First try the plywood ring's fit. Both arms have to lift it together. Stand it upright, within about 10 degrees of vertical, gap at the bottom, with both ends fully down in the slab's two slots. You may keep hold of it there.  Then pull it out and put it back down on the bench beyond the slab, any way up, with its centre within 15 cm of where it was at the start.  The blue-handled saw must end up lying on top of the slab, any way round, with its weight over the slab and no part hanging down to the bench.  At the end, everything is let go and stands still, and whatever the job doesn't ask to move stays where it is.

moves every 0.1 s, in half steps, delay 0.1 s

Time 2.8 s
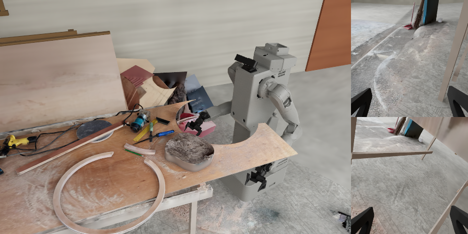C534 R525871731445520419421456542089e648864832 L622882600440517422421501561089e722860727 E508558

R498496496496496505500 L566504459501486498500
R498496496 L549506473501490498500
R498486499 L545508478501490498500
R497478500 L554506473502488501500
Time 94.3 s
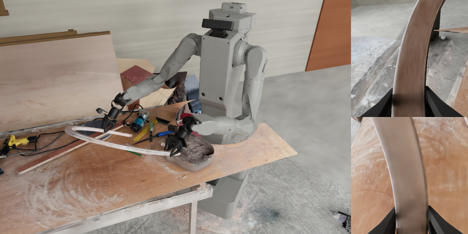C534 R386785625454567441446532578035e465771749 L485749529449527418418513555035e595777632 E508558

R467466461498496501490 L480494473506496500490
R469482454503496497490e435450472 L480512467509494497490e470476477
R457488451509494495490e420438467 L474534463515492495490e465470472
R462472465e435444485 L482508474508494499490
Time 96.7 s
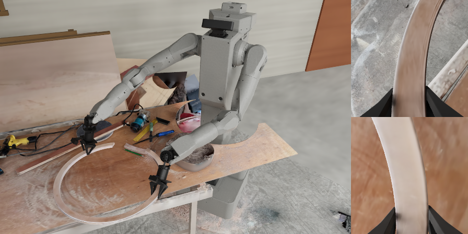C534 R359815610477595480437501577035e435739707 L470814520471575440411502546035e570759620 E508558

R495510463494500502490 L495508480500498500490e488474479
R495518462492498503490e503482461 L494508477
R491518463493498505490e503480454 L492512477499498503490
R489504464493498505490 L493510481
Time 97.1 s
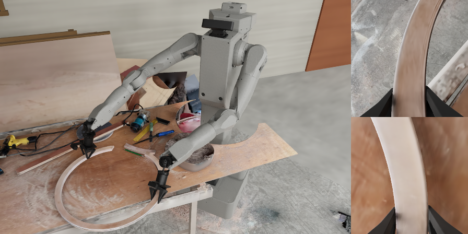C534 R358824609479596483436500577035e437738698 L470824520472577442411502545035e566755619 E508558

R490498467493498505490 L492496484499498503490
R496506472493500505490 L494494483
R499508475495498504490 L496498484
R500508477495498504490 L495498487
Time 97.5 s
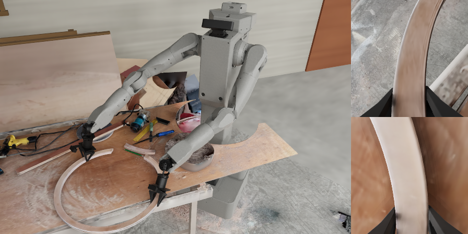C534 R357826608478596482436500577035e438738693 L469827519472576442411501545035e563752619 E508558

R500504477495498504490 L496496489
R503500478495498504490 L496488489
R502500476495498504490e500490489 L496490489e493482487
R503506478494498502490e501490485 L497496491e490478489
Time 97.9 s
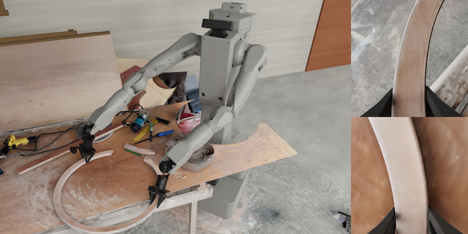C534 R357828607478596483437500578035e439738690 L468829519471576442411501545035e560750619 E508558

R502506476492496503490 L500498487
R507506478493496505490 L500496489
R507504478493496505490 L504496492
R507506483494498502490 L504496492
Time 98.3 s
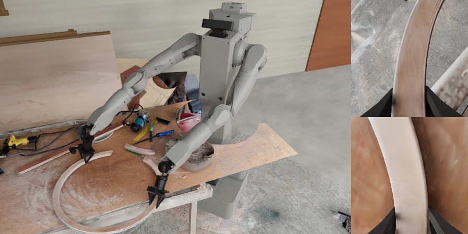C534 R356828607477596483437499578035e439736688 L467829518471576441411501545035e558748618 E508558

R508506480494498502490 L504496492
R508504480494496502490 L504496492
R510504480494496502490 L504494492
R508504480494496502490 L504496494
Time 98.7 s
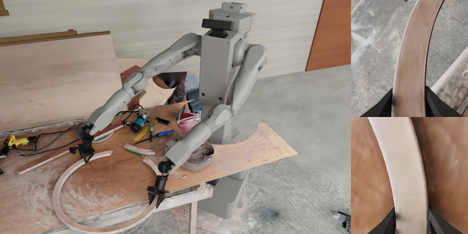C534 R356828607478596483437499578035e440736687 L467829518471576441411501545035e558747618 E508558

R508506480494496502490 L504496492
R510504480494496502490 L504496494
R508504480495496504490 L504496494
R510504480492496503490 L501496497
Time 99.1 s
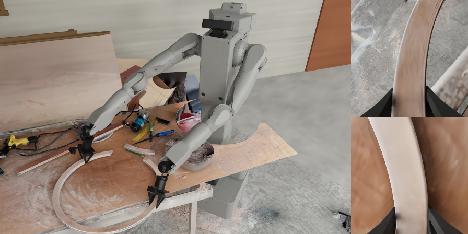C534 R356828607478596483437500578035e440736687 L467829518471576441411501545035e558747618 E508558

R508506482492498503490
R506506487
R508506487
R508506487
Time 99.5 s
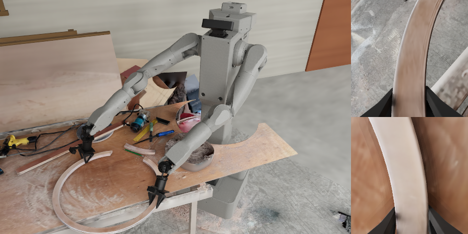C534 R355828607477596482437499578035e439736688 L467829518471576441411501545035e558748618 E508558

R508506487
R506506487
R508506487
R509506484
R508506487
R510506486
R507502489496498501540 L497496503502500499540
R501498497496498501540 L494492508502500499540
R501498497496498501539 L496490506500500500535
R508500493496496499518 L497492499496500499514
R506476492 L507482489
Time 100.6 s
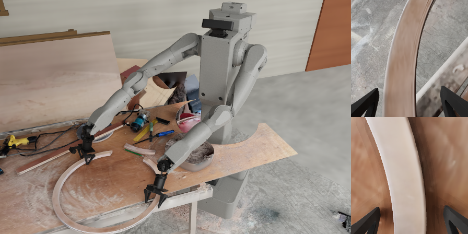C534 R355828607476595482437499578075e438736690 L465828520470577443411499546073e559749618 E508558

R506452492 L509466484
R510416492 L507442489
R510394499495498504500 L506424492
R540404494484494510500e450464616 L512418498
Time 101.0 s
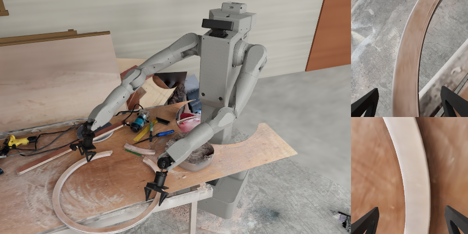C534 R358814605476595480437500578076e433734701 L467819520471577443411501545073e566753617 E508558

R574432493478492516500e458470626 L523422500e563526482
R590462497478492516500e473480614 L534440501e563524482
R597474497479492514500e484488597 L542452493
R590478495481492513500 L544460493
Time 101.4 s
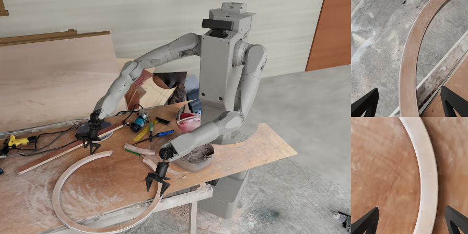C534 R371804603467588466435505576077e427730718 L471806521471576442411500545073e576758615 E508558

R578478493481494513500 L542466500
R576478492481494513500 L539464503
R574478493483494512500 L541462502
R573476491481494513500 L543462502
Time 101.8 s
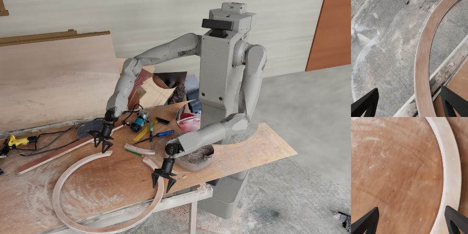C534 R386801602461581456432507573077e427729729 L479800523471577443411500545073e585762614 E508558

R574472488481494513500 L543464502
R577476489483492512500 L540466500e545506490
R577476489481492513500 L536470500e540502486
R577474489481494511500 L532472495
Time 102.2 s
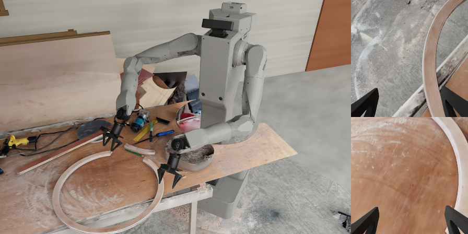C534 R399795600455570445430510570077e427730734 L486794525470577443411499546073e592765614 E508558

R578476491483494511500 L525474493
R579478489481494513500 L514486497
R581478490481492513500 L506494498
R583480489483492511500 L503496497e510490486
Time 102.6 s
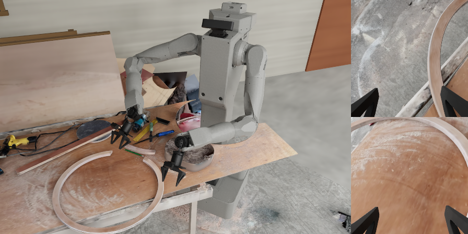C534 R412790598450558437427511568077e428731737 L489791524471577443411500545073e596765613 E508558

R583476487483492511500 L502494495e511488483
R584474487481492511500 L505490490
R588476485481492511500 L502486489
R588478485481492511500 L497492497
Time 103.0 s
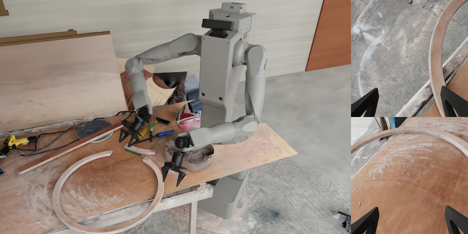C534 R423786597446547430425511565077e429733738 L490792524471577443411501545073e597765612 E508558

R588478485480492509500
R588476485482492509500 Le510490486
R588476492482492509500 Le513488483
R590476495482494509500e527542497 L504496494
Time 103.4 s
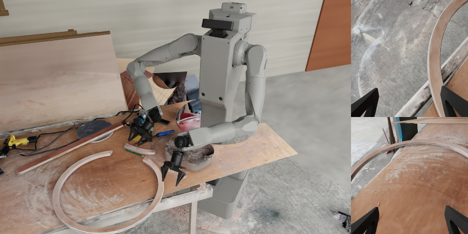C534 R438782596445534424423512562077e432738736 L489792525471577443411501546073e597764611 E508558

R589480498484494508500e532548499 L506494492
R592496514489496504500
R589498523492498501500 L498502505
R589500536492500503500e619622566 L499502503
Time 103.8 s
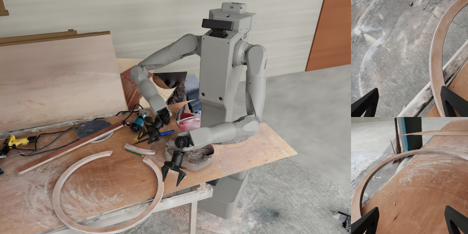C534 R451779596444524421421513560077e439749737 L489791524472576442411501545073e598763610 E508558

R595510557497504499500e647634585 Le510488486
R602520578501508496500e677642602 Le511486483
R601524593504512492500e706644618 L502494495
R589530613509516488500e730638632 L502494495
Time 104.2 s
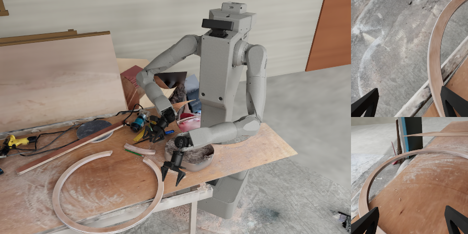C534 R458780599444523421421513560077e448759742 L489791524471576442411501545073e599762608 E508558

R581538630514520485500e749628644
R565536621514520486500e739614633 L498502505
R557542635518522485500e736596638
R547548649523524481500e742580643 Le510486486
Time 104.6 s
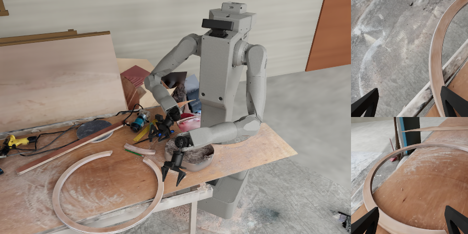C534 R466782606442527423424515563077e465770751 L489791524471576442411501545073e599761608 E508558

R537544633519522482500e728566627 Le511486483
R530548644523524481500e722550627 L502494495
R527550646524524479500e713536621 L502494495
R527554652528526477500e715524619 L499502503
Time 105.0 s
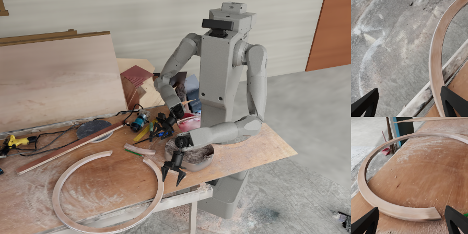C534 R469786615439534428428514568077e481777759 L489791524471576442411501545073e600760606 E508558

R526556654529526475500e716512612 L498504505
R525554648529524475500e705502599
R524552644529524475500e702492589 Le510488486
R527552641527524475500e694484579 Le511486483
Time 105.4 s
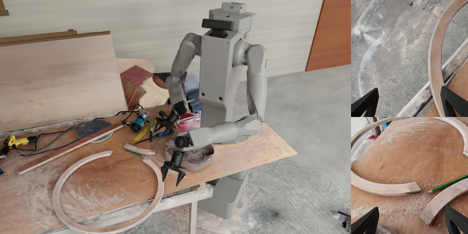C534 R471792630436547439436512576077e502779771 L489791524471576442411501545073e601760606 E508558

R526546627524520477500e676478564 L504494494
R527542616522518477500e661474553 L502494495
R526536603520518478500e644470540
R525528582515514482500e619472525 L498504505
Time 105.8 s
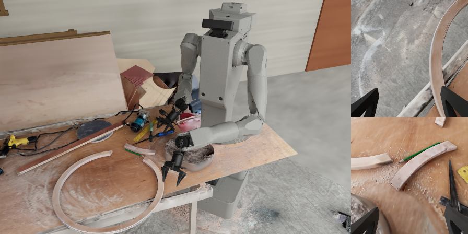C534 R473801650437563455447507584077e527777780 L489791523471576442411501545073e602759604 E508558

R522518562510512486500
R516512550509510488500 Le508488487
R510506539506506492500e577482496 Le508486487
R508502529504506492500e583482487 L502494495
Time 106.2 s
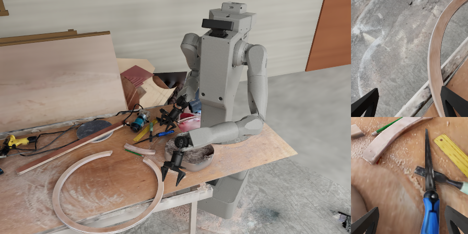C534 R475807665440573468454502589077e545772784 L489792525471577443411501546073e602758603 E508558

R514502521502506493500 L502494495
R509498514501504496500
R503494509499502498500e555488482 L499502504
R503496509499502498500e566488476
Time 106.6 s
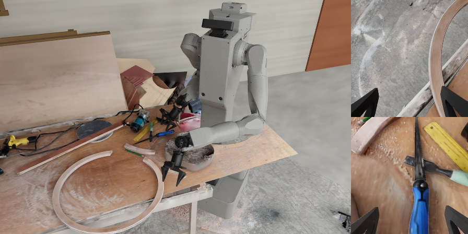C534 R477809669442576472457501590077e555770782 L489791524471576442411501545073e603757603 E508558

R507496508499504496500e558488477 Le507488489
R509496507499502496500 Le506486487
R504492505499500498500 L501494496
R500492506499502498500 L501494496
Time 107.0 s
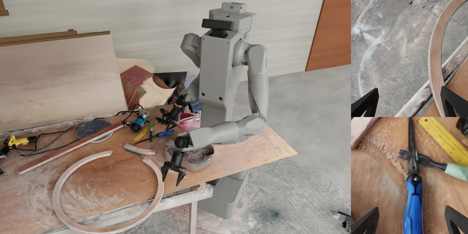C534 R478810672443578475459500591077e563769779 L489792524471577442411501545073e603756601 E508558

R498490501e518494491
R501488496e516496492 L499502503
R501488491
R499488492
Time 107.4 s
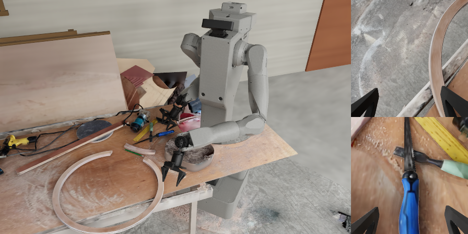C534 R478811673444579476461500592077e566768778 L489791524471576442411501545073e603756601 E508558

R499488492
R499488492
R498490494
R499494496
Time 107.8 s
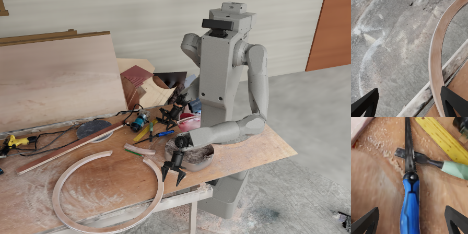C534 R478810673444579476460500592077e566768778 L489791524471576442411501545073e603756601 E508558

R499496498
R499496498
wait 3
R498516501500500500485
R497536499500500500485
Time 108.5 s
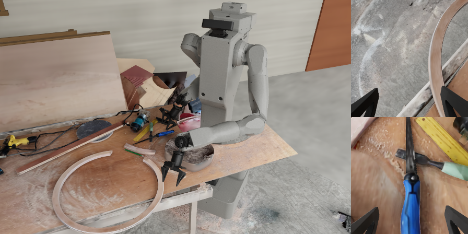C534 R478810673444579475460501592073e566768779 L489791524471576442411501545073e603756601 E508558

R498554501502498499493
R497556503
R494544502
R496534501
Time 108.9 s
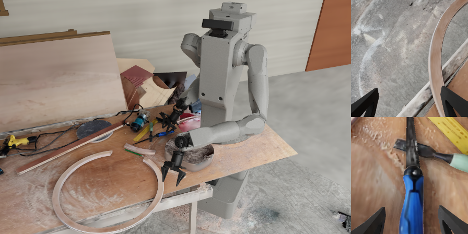C534 R478820673444579475459501591061e564768779 L489791524471576442411501545073e603756601 E508558

R497520499
R496516499e506500494
R497516499e506500492
R498518501
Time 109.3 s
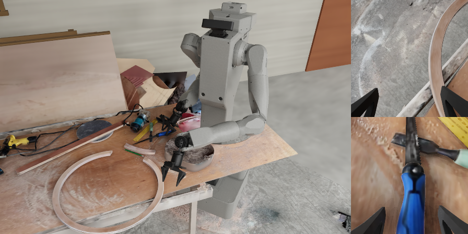C534 R477824673444579474459500591061e563769779 L489791524471576442411501545073e603756601 E508558

R501516497
R499512498
R499512498
R499514498
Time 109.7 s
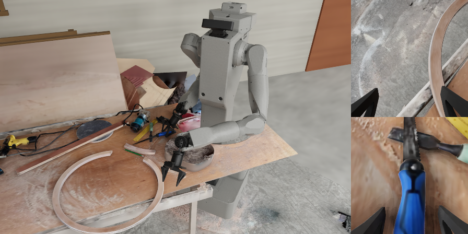C534 R477827673444579475459500591061e563769779 L489791524471576442411501545073e603756601 E508558

R499512498
R499508498
R500506500
R502506499
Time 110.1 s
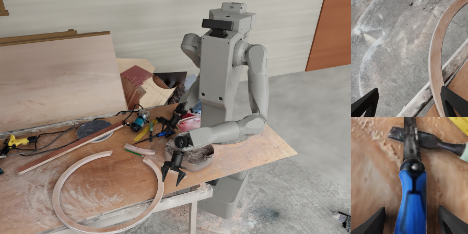C534 R477828673443578474460501591061e563769779 L489791524471576442411501545073e603756601 E508558

R502506499
R502506499
R500506500
R501506502
R503506501
R503506501
R503504501
R503506501
R501506502
R501504502
R503506501500500500460
R503506501500500500460
R499504509504502501460
R497504510504502501467
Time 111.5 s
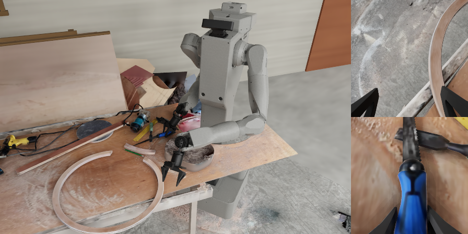C534 R478828670444578472459503591033e563770778 L489791524471576442411501545073e603756601 E508558

R498504511504502501467
R498504511504502501467
R497502510
R497502510
R497502510
R497504510
R497482510
R497462510
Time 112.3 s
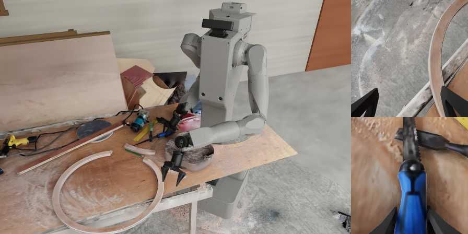C534 R478827671444578474459501591033e563770778 L489791524471576442411501545073e603756601 E508558

R491428499500494500490
R489402483494486500490
R482390474492480503490
R480394475494476502490
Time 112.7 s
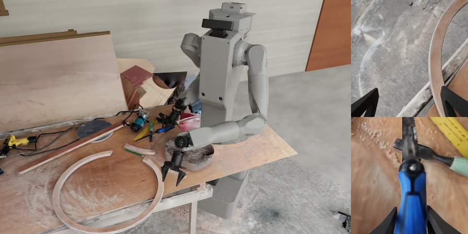C534 R476814673446580473453498588033e560769780 L489791524471576442411501545073e603756601 E508558

R505412460494470500490
R524426443492464503490
R545454437494464502490e431510520
R553472441494466502490
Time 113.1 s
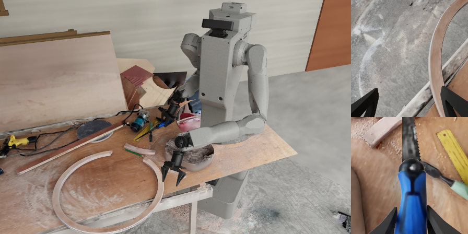C534 R478804667452580463437498578033e553771783 L489791524471576442411501545073e603756601 E508558

R541482454494476500490
R541484455496476499490
R551486448496472501490
R548484449494474500490
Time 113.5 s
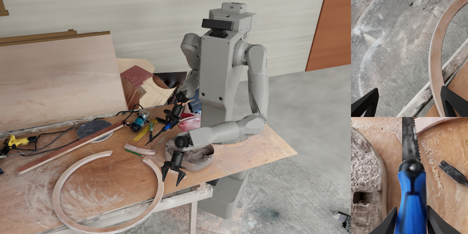C534 R488803658460580455424499565033e543772785 L489791524471576442411501545073e603756601 E508558

R541484454496476501490
R548486451496474501490e432516488
R548486451494474500490e429514487
R544486450494474500490
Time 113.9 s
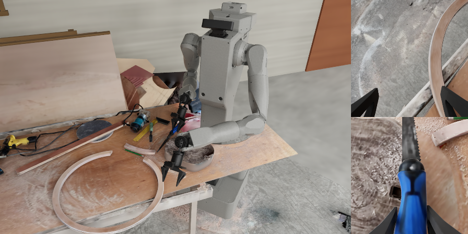C534 R499803650470580448413499550033e532775783 L489791524471576442411501545073e603756601 E508558

R546486450496474501490
R548484449496474499490e410516468
R541482449494474502490
R541484449495474504490
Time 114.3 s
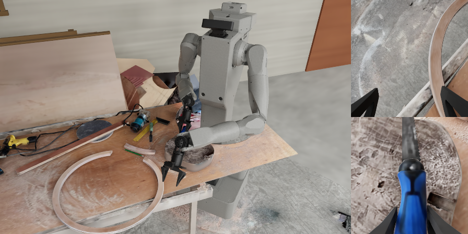C534 R508803641479580443406499533033e515778778 L489791524471576442411501545073e603756601 E508558

R546484452496476499490
R540496456496478499490
R532506459494480500490
R535510462496480499490
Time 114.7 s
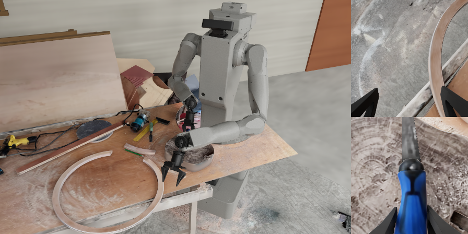C534 R517805633489579440402499517033e502780771 L489791524471576442411501545073e603756601 E508558

R525500474496486499490e452498468
R511502483496494499490e455494480
R502506489
R502512493
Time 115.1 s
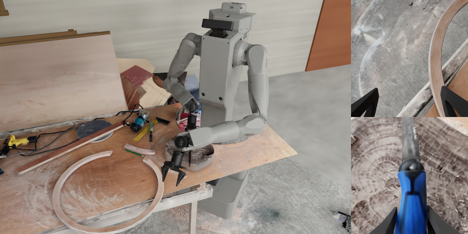C534 R520809630492579439401499512033e495780767 L489791524471576442411501545073e603756601 E508558

R507508495
R513502493e472492493
R510498492e469492490
R506498492
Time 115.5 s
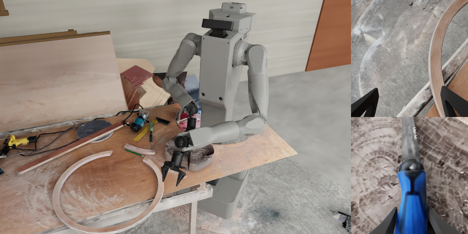C534 R520813630492579440401499512033e492779766 L489791524471576442411501545073e603756601 E508558

R506502494
R506504494
R505502496
R506502498e486496497
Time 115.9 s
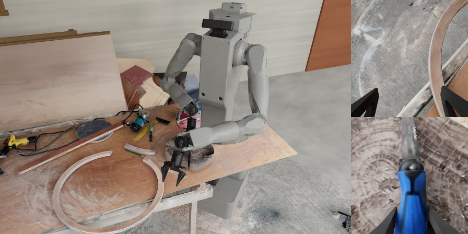C534 R520813629492578438401499512033e489778765 L489791524471576442411501545073e603756601 E508558

R506502498e488496496
R506502498
R506502498
R506502500
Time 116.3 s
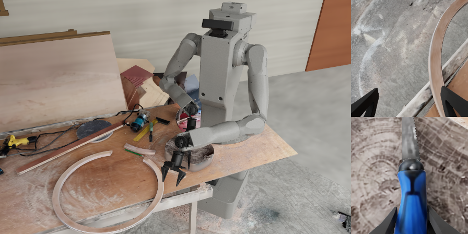C534 R520813629492578438401499512033e488778765 L489791524471576442411501545073e603756601 E508558

R506500500
R506502500
R506502500
R506502500
R506502500
R506502500
R506502500
R506502500499498498540
R506502500499498498540
R506502500501498497537
R513502502502496495517
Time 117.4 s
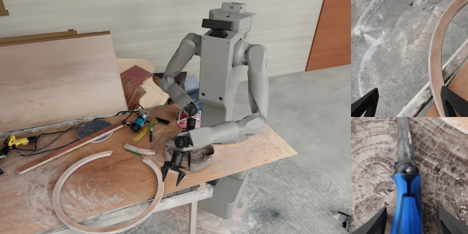C534 R518813629490577437401497513064e488778765 L489791524471576442411501545073e603756601 E508558

R518502502501496496505
R512502504
R512502504
R510502505
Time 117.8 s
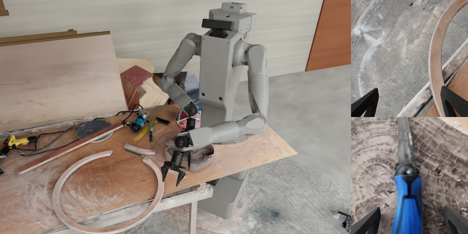C534 R519813628491577437401498512073e487778764 L489791524471576442411501545073e603756601 E508558

R510500503
R510500505
R512480504
R512460504
R501426504
R491400499
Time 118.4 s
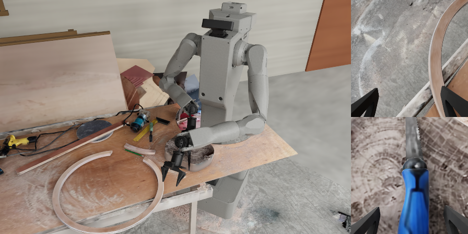C534 R521811630494580440400500509074e487778764 L489791524471576442411501545073e603756601 E508558

R475390501494504500500e489496493
R469396509e447482487
R454402514
R436400512494500508500
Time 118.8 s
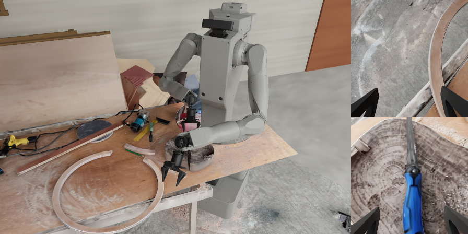C534 R519794633497580440401503510074e485777764 L489791524471576442411501545073e603756601 E508558

R447416513494502506500
R464430513 L503496501
R481456507
R491478503e495478504 Le499486504
